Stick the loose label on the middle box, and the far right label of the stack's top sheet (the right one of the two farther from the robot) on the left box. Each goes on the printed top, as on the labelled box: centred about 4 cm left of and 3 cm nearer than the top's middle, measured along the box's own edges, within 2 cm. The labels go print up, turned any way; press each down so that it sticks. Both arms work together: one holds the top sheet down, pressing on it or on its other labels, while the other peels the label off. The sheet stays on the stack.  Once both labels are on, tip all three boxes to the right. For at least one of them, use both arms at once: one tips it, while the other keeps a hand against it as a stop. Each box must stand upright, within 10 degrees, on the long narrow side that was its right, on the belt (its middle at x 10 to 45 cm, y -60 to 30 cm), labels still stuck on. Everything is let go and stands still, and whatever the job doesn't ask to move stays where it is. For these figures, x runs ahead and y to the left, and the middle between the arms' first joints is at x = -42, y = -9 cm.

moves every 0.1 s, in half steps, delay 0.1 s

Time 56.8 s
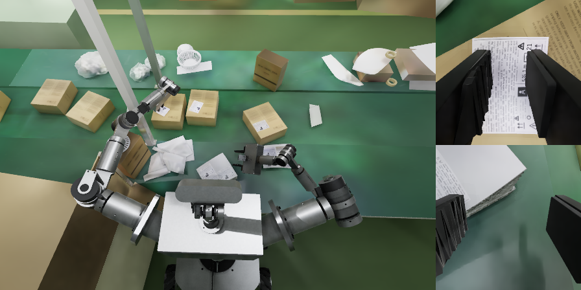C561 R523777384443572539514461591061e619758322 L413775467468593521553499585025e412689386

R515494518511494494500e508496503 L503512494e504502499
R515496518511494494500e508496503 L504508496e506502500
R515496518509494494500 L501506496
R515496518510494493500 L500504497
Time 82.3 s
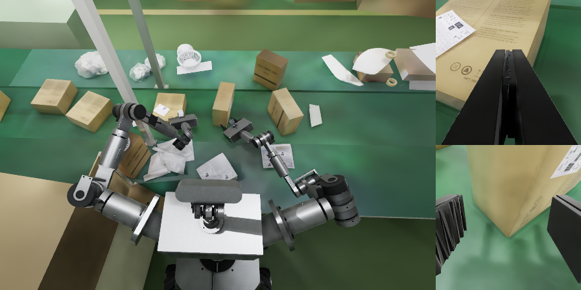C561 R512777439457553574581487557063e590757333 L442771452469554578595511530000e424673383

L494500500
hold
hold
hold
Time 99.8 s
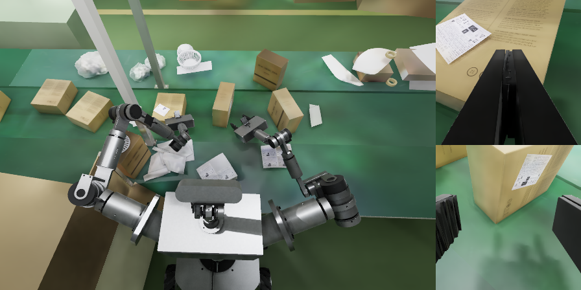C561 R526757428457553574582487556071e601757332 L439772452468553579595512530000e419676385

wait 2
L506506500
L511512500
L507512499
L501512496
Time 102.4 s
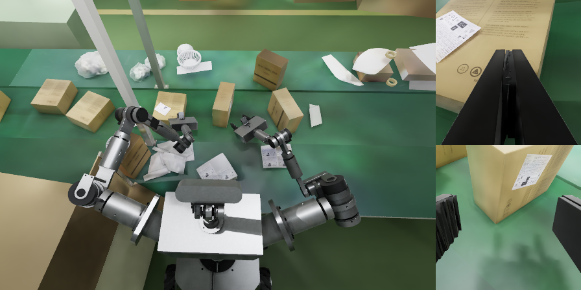C561 R526757428457553574582487556071e601757332 L443774452468550580594524523000e425678383

L506504497496504504500
L506504497497504506500
L506504497497504506500
L506504497
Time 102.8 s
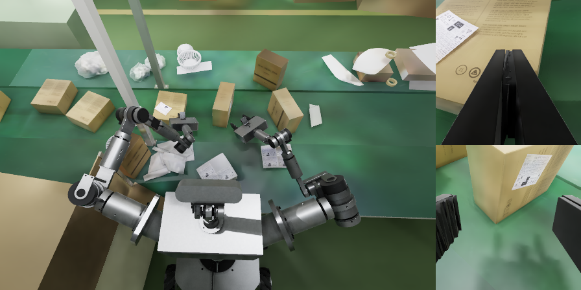C561 R526757428457553574582487556071e601757332 L444774452468551580594528520000e426678383

L501504499
L501504499
L501504499
L500504497
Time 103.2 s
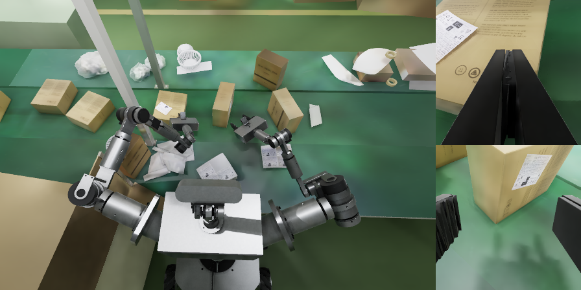C561 R526757428457553574582487556071e601757332 L444774452468551580594529519000e426678382

L500504497
L501504499
L501504499
L500504497
L500504497
L503504497
L503504497
L500504497
L500504497
L501504499
L507504499494506508500
L516504499491512517500
L520504500493514518500
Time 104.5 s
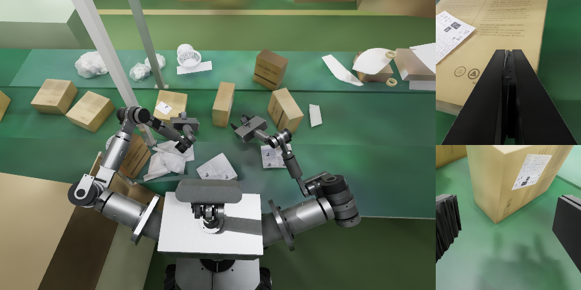C561 R526757428457553574582487556071e601757332 L445774452468551580593533516000e427678382

L520506500491514520500
L520506500491512520500
L520506500493512516500
L520508500496506507500
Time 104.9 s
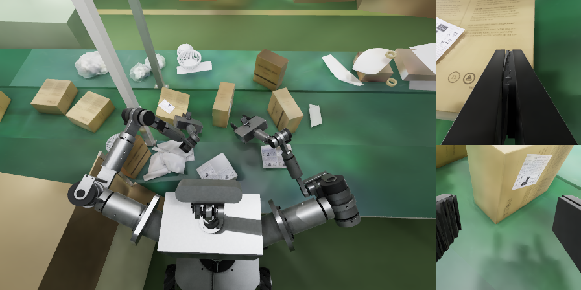C561 R526757428457553574582487556071e601757332 L451775452469552580588548502000e432679380

L518510499
L520510497
L521510496
L520510497
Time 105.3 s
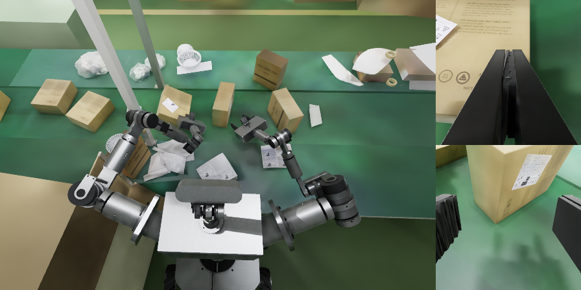C561 R526757428457553574582487556071e601757332 L454776452469552580587549502000e435681378

L523510497
L523512497
L521514499
L520516497
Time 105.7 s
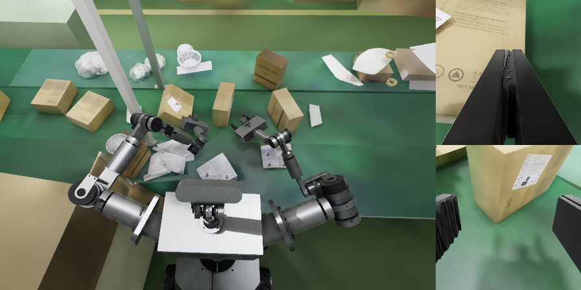C561 R526757428457553574582487556071e601757332 L459778452469552580587549502000e438685376

L520516497
L518518499
L518520499
L517520497
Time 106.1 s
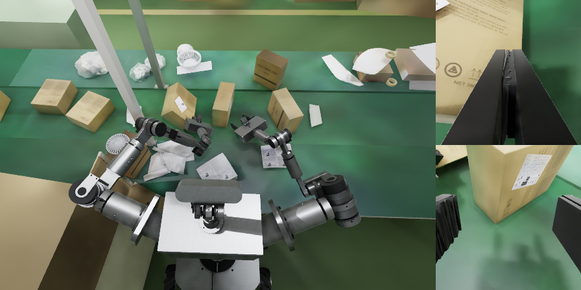C561 R526757428457553574582487556071e601757332 L464782451469552579587549502000e441689374

L514522497
L516512499e500528494
L516504499e497522497
L518500496
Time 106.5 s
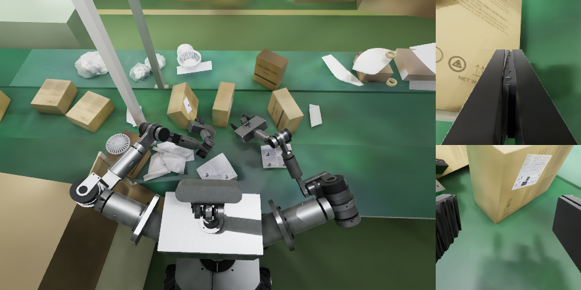C561 R526757428457553574582487556071e601757332 L467786450469553579587549502000e443695372

L517496494
L517492492
L517492489
L513488482
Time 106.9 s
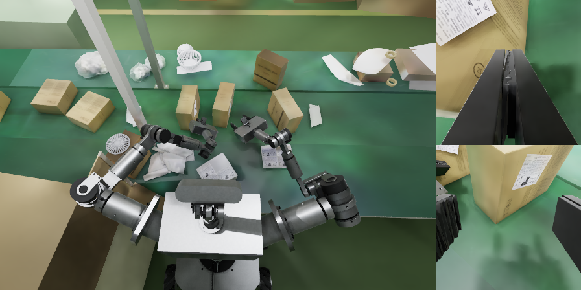C561 R526757428457553574582487556071e601757332 L470785449469553579587549502000e444696371

L507484479
L506482483e491492508
L506482483e489494508
L504486482
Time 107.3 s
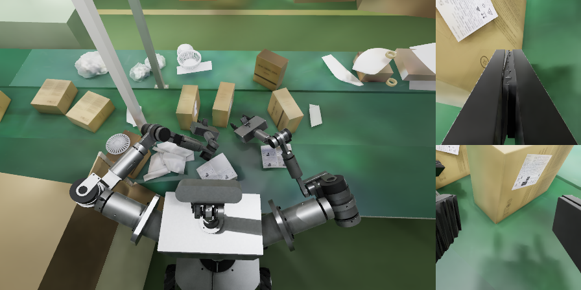C561 R526757428457553574582487556071e601757332 L472780445469552579587549501000e444693371

L503484483
L503482483
L504480484
L503482483
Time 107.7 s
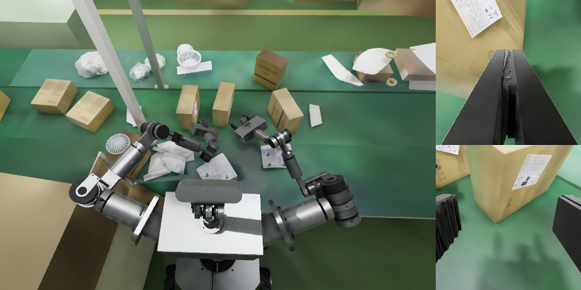C561 R526757428457553574582487556071e601757332 L472778441469553579587550501000e444690372

L504482482
L506482483500500500514e493494504
L503482483500500500509e491496506
L503484483500500500513
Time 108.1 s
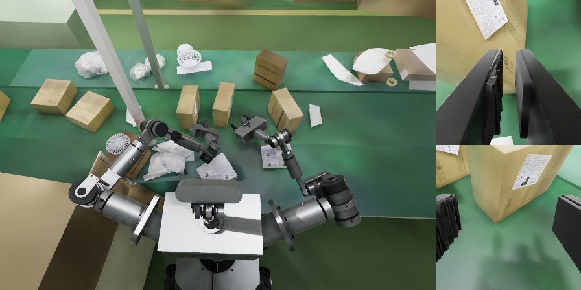C561 R526757428457553574582487556071e601757332 L473774437469552579587549502010e443687373

L503484483500500500511
L504482482500500500521
L506482483500500500518
L506482483500500500522
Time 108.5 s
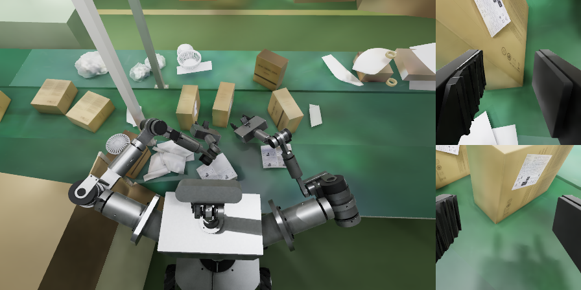C561 R526757428457553574582487556071e601757332 L474771433468553579587550501038e443685373

L503482483500500500518
L503482483500500500518e493494504
L504482482500500500514e491496506
L503494489
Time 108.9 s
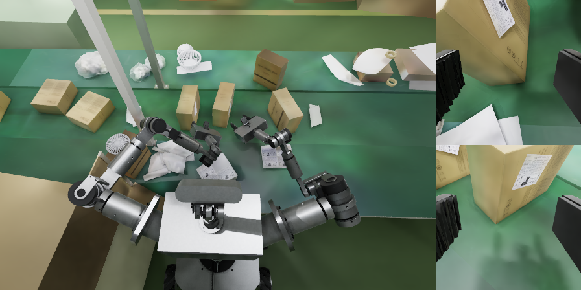C561 R526757428457553574582487556071e601757332 L475766429469552579587550502072e443682373

hold
hold
hold
hold
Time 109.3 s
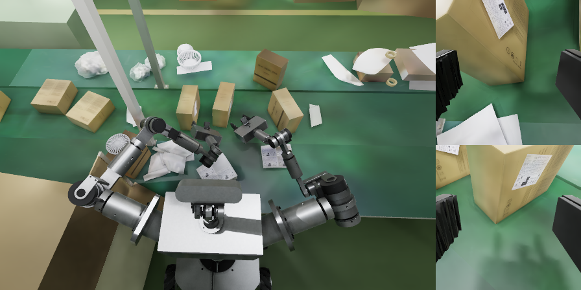C561 R526757428457553574582487556071e601757332 L475766429469552579587550502072e442682373

hold
hold
hold
hold
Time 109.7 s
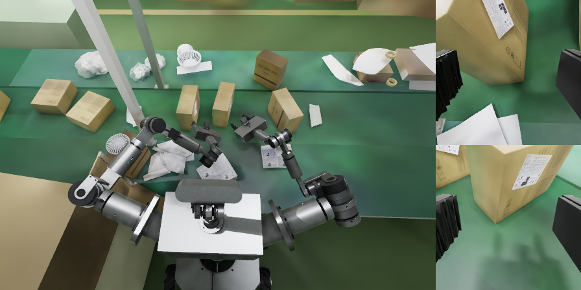C561 R526757428457553574582487556071e601757332 L475766429469552579587550502072e442682373

hold
hold
hold
hold
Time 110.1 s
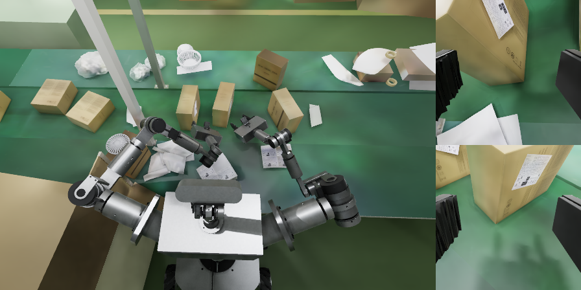C561 R526757428457553574582487556071e601757332 L475766429469552579587550502072e442682373

hold
hold
hold
hold
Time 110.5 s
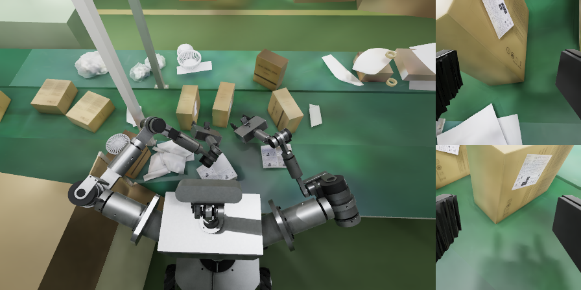C561 R526757428457553574582487556071e601757332 L475766429469552579587550502072e442682373

done
